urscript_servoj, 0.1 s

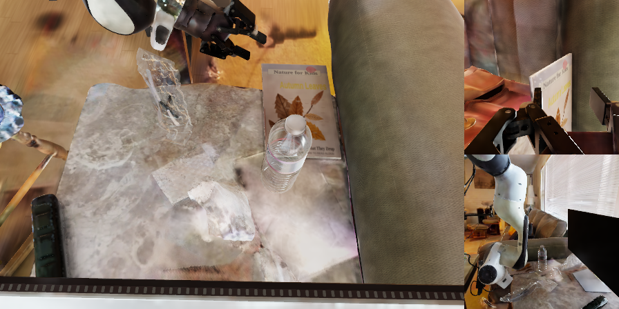R joints -11 54 12 -139 105 130 -107, 285 219 63, 9 85 -52, 8 52 85, 55. Camera 806 152 575, -46 2 -89, 4 100 0
servoj([-0.1844, 0.9481, 0.2123, -2.4322, 1.8247, 2.2673, -1.8631])
rq_move(95)

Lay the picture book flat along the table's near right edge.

servoj([-0.1863, 0.9793, 0.2019, -2.4044, 1.8072, 2.2428, -1.8848])
rq_move(97)
